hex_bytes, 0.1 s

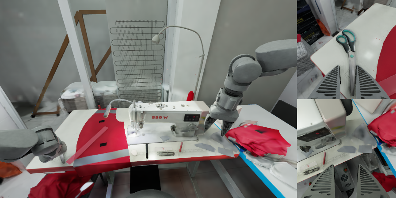R 327 435 435, 6 99 15, 94 0 -34, 69. L -501 603 419, -42 82 39, 71 2 71, 46. Base. Camera 630, 0 50 87, 100 -1 0

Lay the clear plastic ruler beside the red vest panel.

8008008008008008006B389586177E7C780C7B69A9800800800
